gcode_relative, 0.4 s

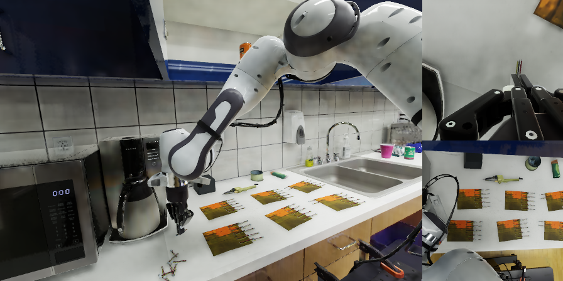R 498 384 48, -1 0 -100, -93 -37 1, 5. Camera -46 487 424, 91 -39 -13, -40 -91 -5

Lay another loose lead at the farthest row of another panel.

G91 G1 X40.9 Y-42.1 Z-0.6 A-0.1 B0.0 C-5.1 S0.0
